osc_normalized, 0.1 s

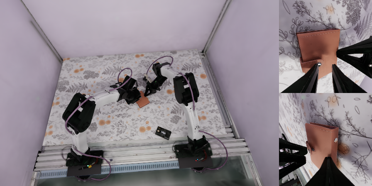R 368 -70 26, -32 63 -71, 32 -63 -71, 0. L 340 -19 44, 23 -49 -84, 38 -75 54, 25. Camera -119 -12 912, 50 -1 -87, -7 -100 -2

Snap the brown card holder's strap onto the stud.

[0.000, 0.000, 0.000, 0.000, 0.000, 0.000, 1.00, 0.005, -0.010, -0.003, 0.010, 0.006, -0.004, 0.49]
